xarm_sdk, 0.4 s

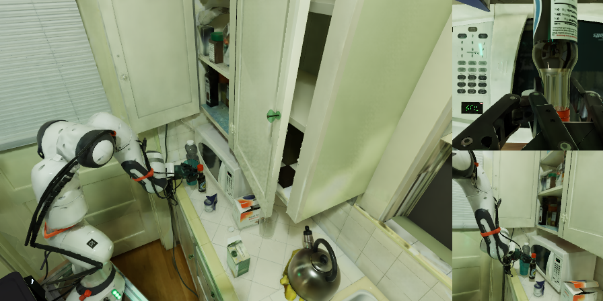R 599 37 161, 84 -40 -37, 44 90 0, 33. Camera -77 -654 1006, 64 49 -59, 61 -79 1
arm.set_servo_cartesian([598.6, 37.2, 161.5, 179.8, 68.2, 153.9])
arm.set_gripper_position(315)

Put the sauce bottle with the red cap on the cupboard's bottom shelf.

arm.set_servo_cartesian([617.7, 51.2, 251.8, 179.1, 68.1, 151.0])
arm.set_gripper_position(0)
